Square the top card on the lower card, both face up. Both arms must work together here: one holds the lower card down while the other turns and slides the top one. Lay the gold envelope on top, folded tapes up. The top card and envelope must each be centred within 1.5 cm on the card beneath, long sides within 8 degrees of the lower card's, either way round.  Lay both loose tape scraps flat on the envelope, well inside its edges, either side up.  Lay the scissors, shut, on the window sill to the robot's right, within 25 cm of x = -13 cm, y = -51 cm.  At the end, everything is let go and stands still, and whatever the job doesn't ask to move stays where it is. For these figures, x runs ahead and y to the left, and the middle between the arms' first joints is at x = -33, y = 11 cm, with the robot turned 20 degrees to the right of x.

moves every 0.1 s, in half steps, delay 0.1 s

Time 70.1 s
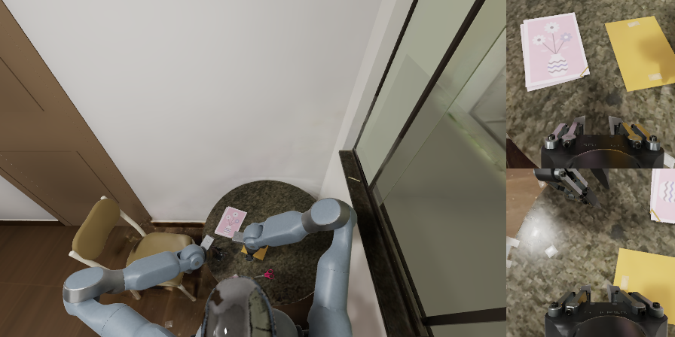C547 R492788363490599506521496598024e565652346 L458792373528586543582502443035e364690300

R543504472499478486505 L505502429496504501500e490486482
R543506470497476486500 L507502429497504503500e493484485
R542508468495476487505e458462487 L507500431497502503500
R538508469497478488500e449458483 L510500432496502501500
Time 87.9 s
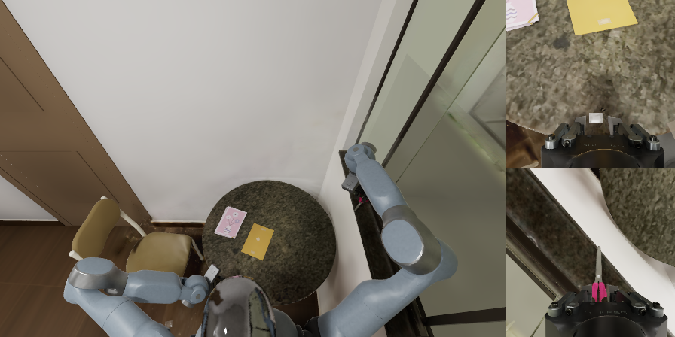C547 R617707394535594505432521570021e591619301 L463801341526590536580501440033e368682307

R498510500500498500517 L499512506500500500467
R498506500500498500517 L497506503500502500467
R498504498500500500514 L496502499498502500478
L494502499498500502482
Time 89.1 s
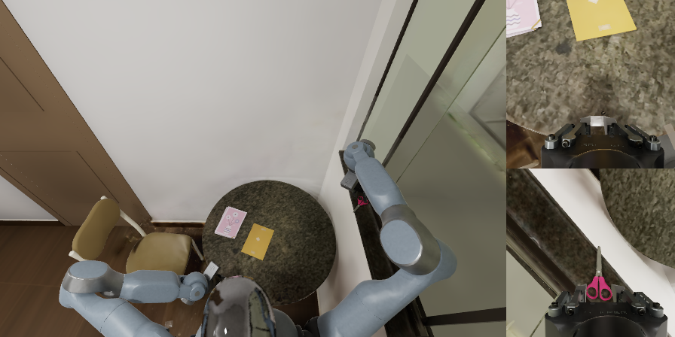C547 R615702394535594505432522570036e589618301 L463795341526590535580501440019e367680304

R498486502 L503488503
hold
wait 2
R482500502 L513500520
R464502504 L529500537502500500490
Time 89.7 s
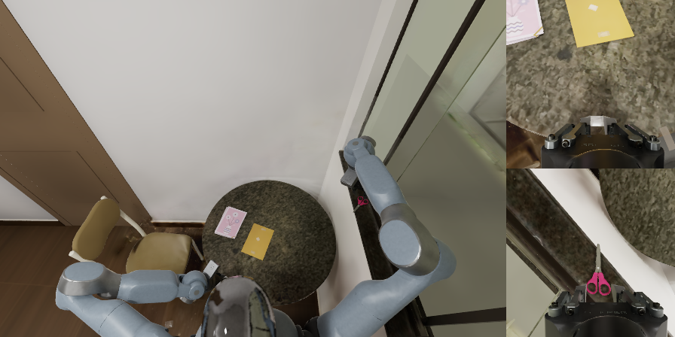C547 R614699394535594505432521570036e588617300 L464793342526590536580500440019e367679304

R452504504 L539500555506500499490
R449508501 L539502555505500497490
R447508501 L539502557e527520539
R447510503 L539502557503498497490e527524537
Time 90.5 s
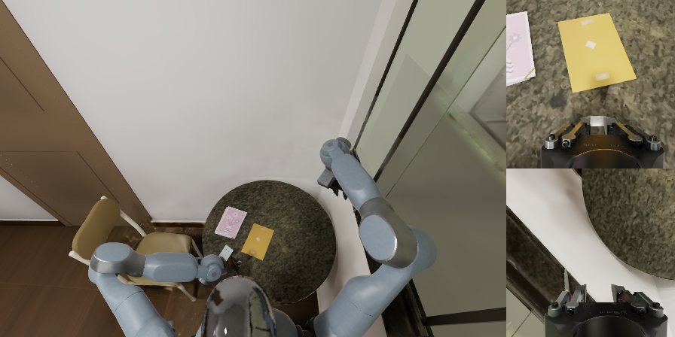C547 R594702396534594505432521571036e577613304 L481793362529587540580501440019e379683321

R456532506498514511508 L540502559e529528528
R458532505499514513508 L541502556503498497490e528530527
R462536506499516513510 L541502556505498497490
R464538506499516513506e479506525 L541502556
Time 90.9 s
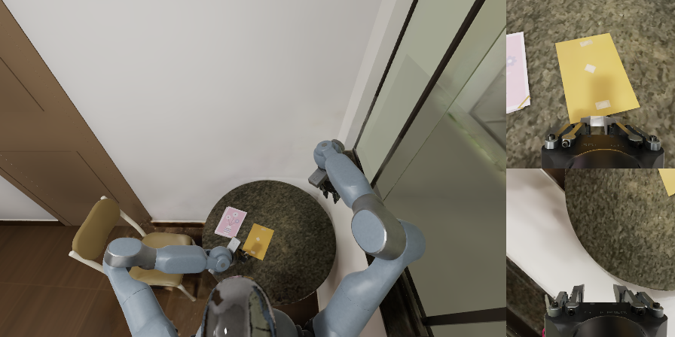C547 R584709396526596501438516577043e575615309 L489793373531585543580501440019e386687327

R464540506499516513508e479506525 L541502556503498497490
R469540507498516511506 L540502559505498495490e531526522
R468542505499516513508 L530524545e526538515
R466544505499516513505 L520542535
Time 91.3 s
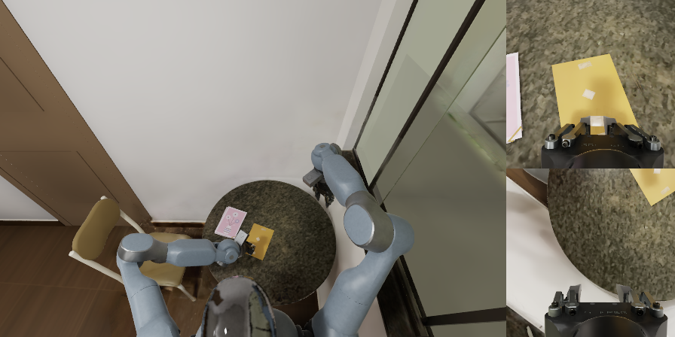C547 R577717397517599497446512584052e573617313 L498794384533583545580501440020e393691332

R466544505499516513508 L510542516
R466544505499516513506 L502530508
R466542505499516515508 L498516502500500500516
R466542505499516515505 L500506500500500500516
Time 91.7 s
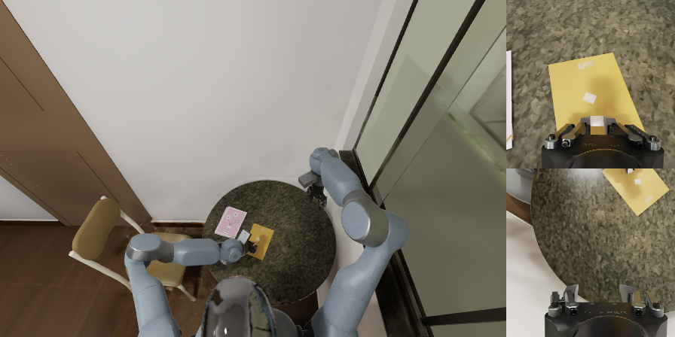C547 R569726398507600495456508589061e573620317 L500801387533583545580501440020e396695334

R468544505499516513508e496516521 L492480492502500500512
R466544505499516513506e496516521 L481460480
R468544505496516511508 L467452470496498491500
R468546503497514513505 L460456466490496482500e421494440
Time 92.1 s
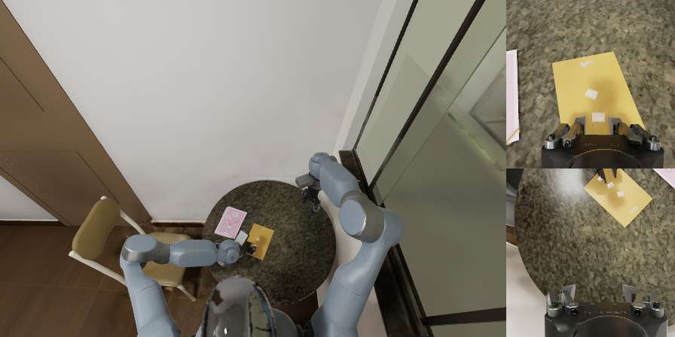C547 R562734399497600494466505594070e574623321 L497797384534582545580500441033e391694331

R468546505499514513507 L448466468487494478500e414502425
R468544505499516513505 L451472466487494476500
R466546501499516513505 L448474467487494476500
R467546501499516513500 L448472468489494476500
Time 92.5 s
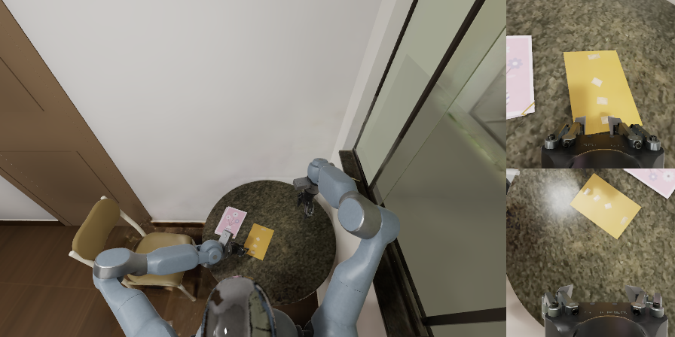C547 R555743401487599494477503597077e575628325 L486790377545580539581482445033e376692316

R467546501497514513500 L445472473489492478500
R467546501497514513500e524532517 L446474471487494478500
R468546503499516513500e526532515 L446474471487494476500
R466546503499516513500 L443478472487492476500e460504411
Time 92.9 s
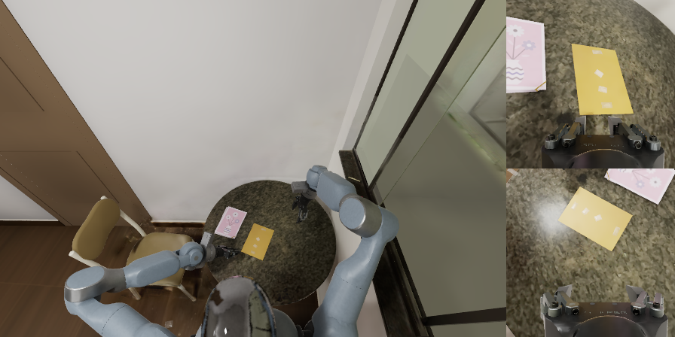C547 R549752402477597495488502599079e579633328 L475784371557575534579463451033e364690299

R465548500497514513500 L442484470486492474500e467506413
R467548501497514513500 L442486470486492474500
R469546501499514513500 L438492471486492474500
R469546501499514513500 L438496469486490472500
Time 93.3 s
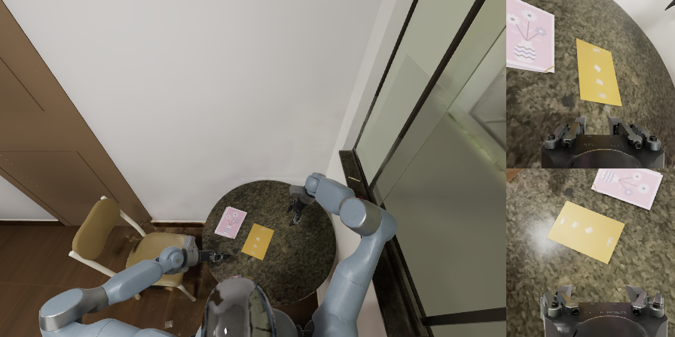C547 R542761403467595497498502600079e581639331 L465779364569566530572443459033e357691282

R469546499497514513500 L435504467484490473500
R469548501496516511500 L437506467482490473500
R467548501498516511500e523542511 L436510469482490473500
R467548501499514513500e525544511 L435514467483490471500
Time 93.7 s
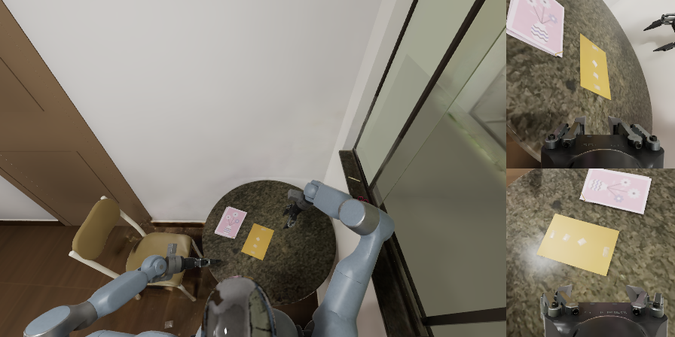C547 R535770404459591501509503600079e584645334 L453778357580553528559425471033e355690271

R469546499497514513500 L437520467481490471496
R469546501497514513500 L437526467481490471500
R468546503499514513500 L440528468481490471495
R470548503498514511500 L440534468481490471500
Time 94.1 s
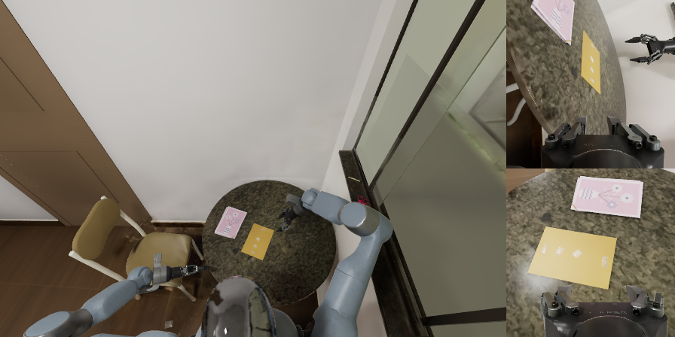C547 R529779404451587504519506598079e587653337 L442780349589536527541410485030e355692269

R469546501498514511500 L449540474483490471500
R467546501499514513500e518550508 L454550477482490473500
R473540500498514511500e520548506 L466554483486494483500
R480534500498510509500 L475552489492496492500e510540526
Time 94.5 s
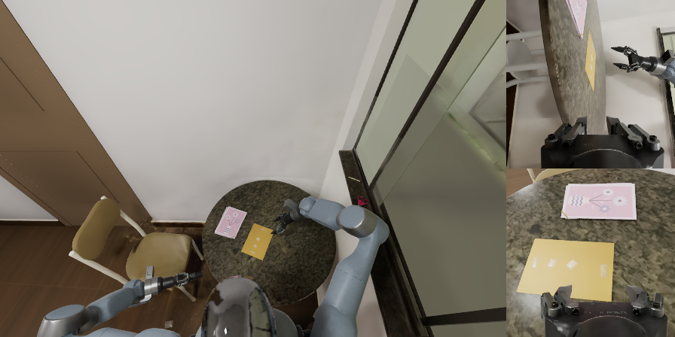C547 R522788405445583509529508595079e589661339 L433787344594520529521402498028e356697275

R482524500499508506500 L482540494494496493500e510536516
R490518502499506504500 L487528495497496495500
R490514500499504504500 L492524500
R490514502499504504500 L497520503499500496500
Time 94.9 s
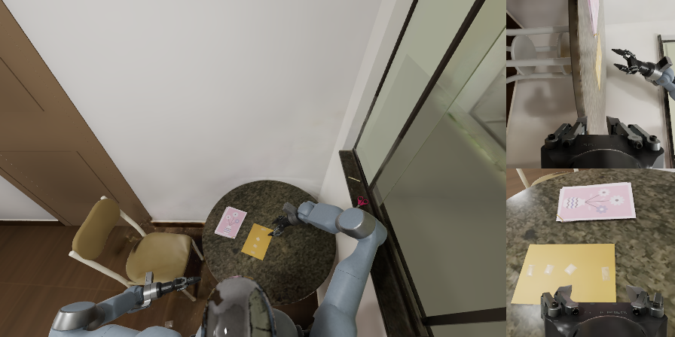C547 R519792405442581512533510594079e590666340 L430794342594516530517401502028e358703279

R492514502501504504500 L498518500
R495512503500504502500 L496518499498498498500
R494510501498504502500 L494514499
R494508499 L498512500498500498500
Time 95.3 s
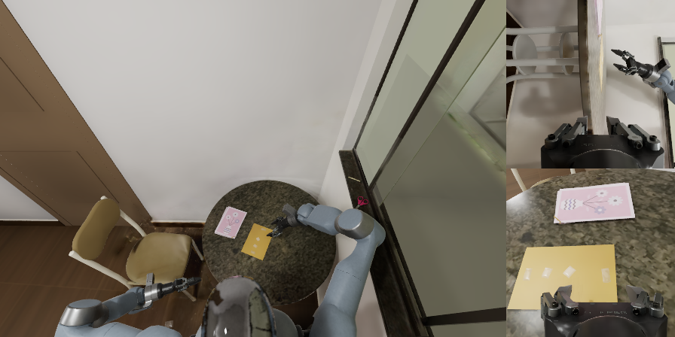C547 R517794406440579513535511593079e590668341 L430798343594515531514401503028e359707282

R494510501500502502500 L498512502
R492508502500504502500 L498512500500498498500
R496506501 L498508498
L498504498
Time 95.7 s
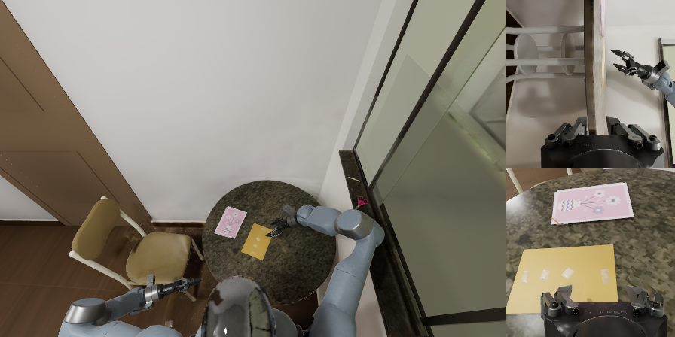C547 R517796406440578514537512592079e590670341 L430800343594514531513401504028e360709283

hold
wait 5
R500520498
R499540496
R501540494
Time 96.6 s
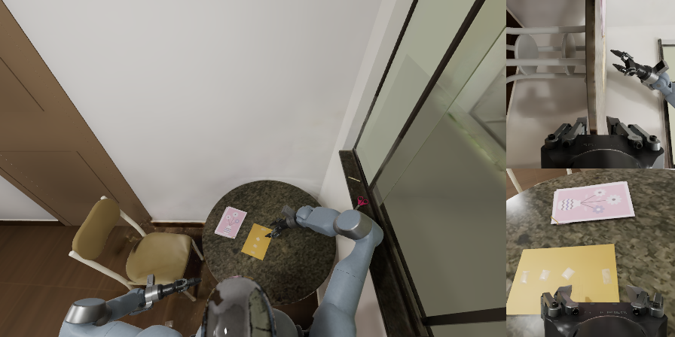C547 R516798406440578514538512592079e590671342 L430800343594514531513401504028e360709283

R501526496
R497510488502502502500
R495504477502506502500
R491502457501514504500
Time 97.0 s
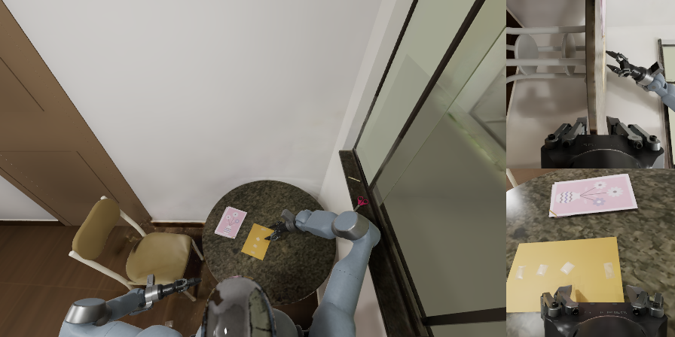C547 R515803404439578517539511591079e590674342 L430800343594514531513401504028e360709283

R488502445499518506500e547502471
R484502438500518508500e548508469
R481502441502520508500
R476502440499520506500
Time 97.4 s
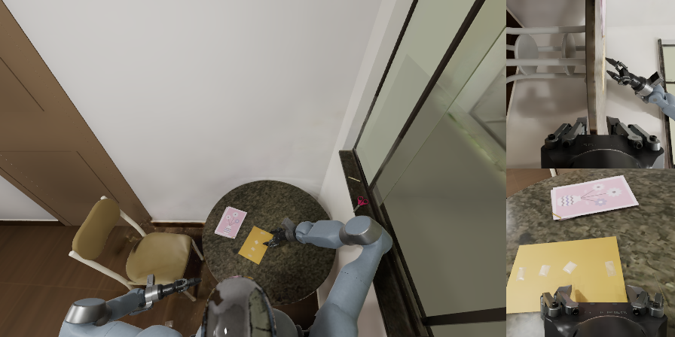C547 R514803396440575527551511585079e597674337 L430800343594514531513401504028e360709283

R474502438499518504500
R473502441498518502500
R473502442498518502500
R483502461498510502500e512516491
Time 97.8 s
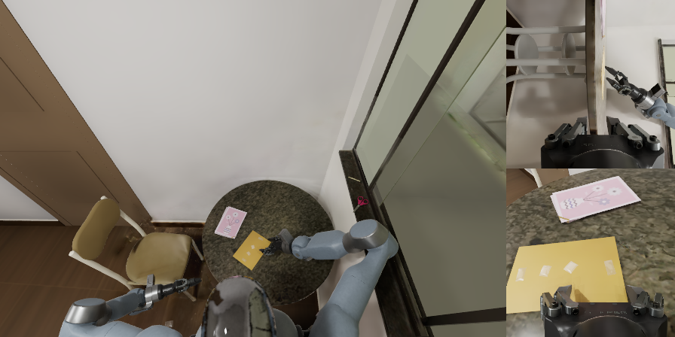C547 R509803387443573537563511577079e601676335 L430800343594514531513401504028e360709283

R484502467497508503500e511516494
R488502472498512500500
R482502467498510500500
R486502474498506500500
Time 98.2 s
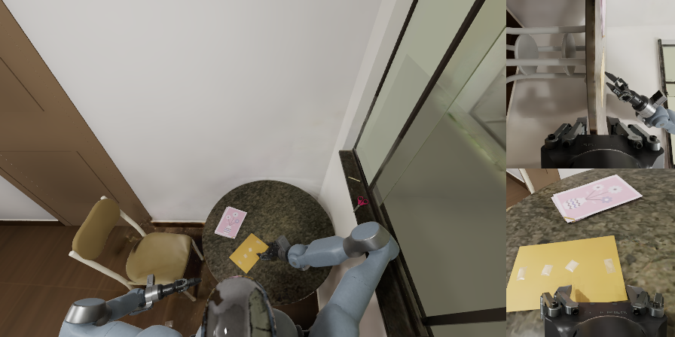C547 R506802381446573541569512571079e602678334 L430800343594514531513401504028e360709283

R487504480498506500500
R490504482
R489502480498504500500
R492504481500506500500
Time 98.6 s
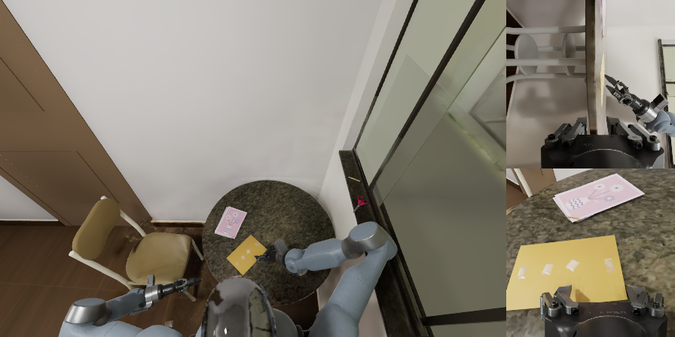C547 R504802378447573544573512568079e601679335 L430800343594514531513401504028e360709283

R490504482500506500500
R489504480498504500500
R493502485
R498504490
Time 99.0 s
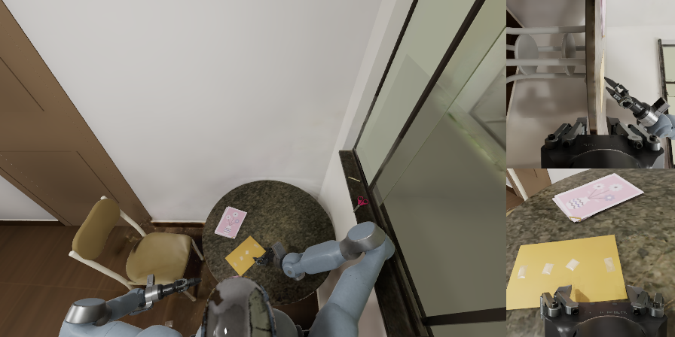C547 R502802376449573546575512565079e601681335 L430800343594514531513401504028e360709283

R499504496
R499504496
R501504496e505508497
R501504496e507508494
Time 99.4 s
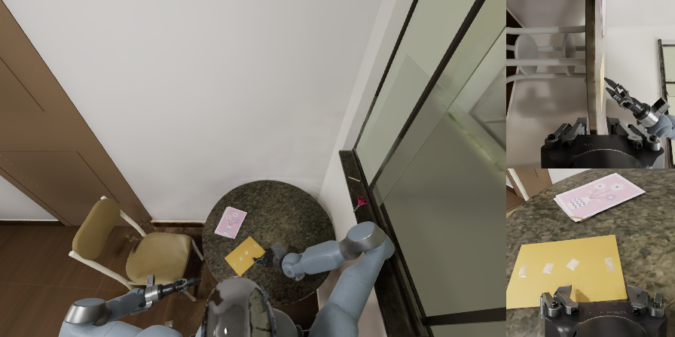C547 R502802375449573546575512565079e601681335 L430800343594514531513401504028e360709283

R503504497
R503504497
R503502497
R503502497
R502502498
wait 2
R485502497495498495500
R468504495490494492500
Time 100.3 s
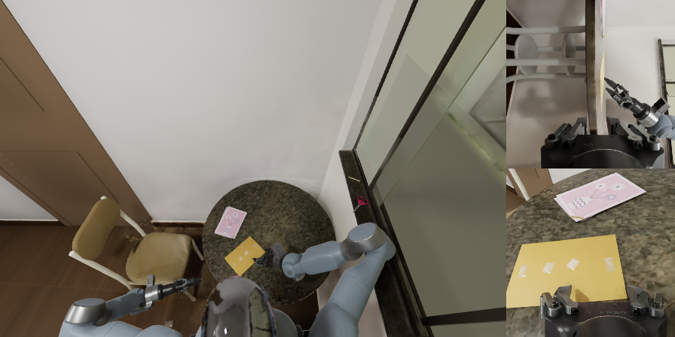C547 R501802375449573545575512565080e601682335 L430800343594514531513401504028e360709283

R458502485493500495500
R461502480498510498500
R460502466498514500500
R460502456498514500500e477540515
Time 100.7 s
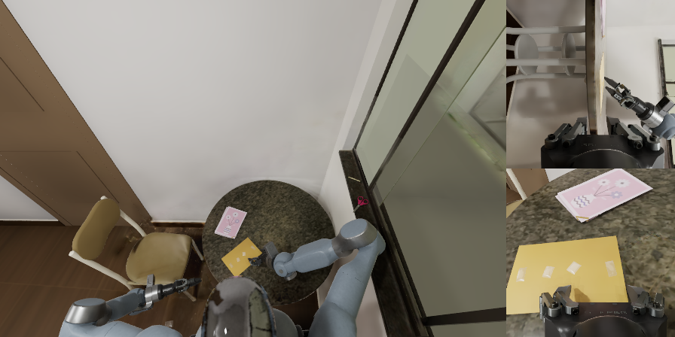C547 R495803374454576545579511561081e595683340 L430800343594514531513401504028e360709283

R459502454496516501500e475544516
R457502454494516501500
R453502461494512499500
R452502468494510499500
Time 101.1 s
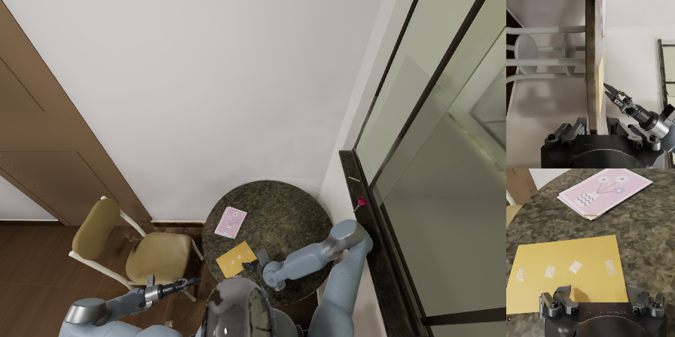C547 R488803368461577550586511550081e589690343 L430800343594514531513401504028e360709283

R500500500500500500500
R500500500500500500500
R516502509500506498500
hold
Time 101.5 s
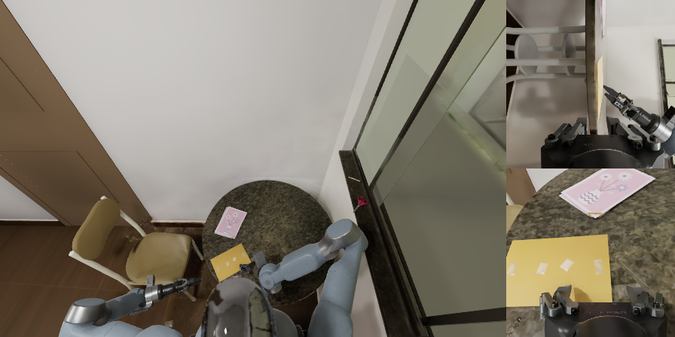C547 R487803366463578550587511548080e586691345 L430800343594514531513401504028e360709283

hold
hold
R486500493
R472500486499498504500
R464500483499500504500
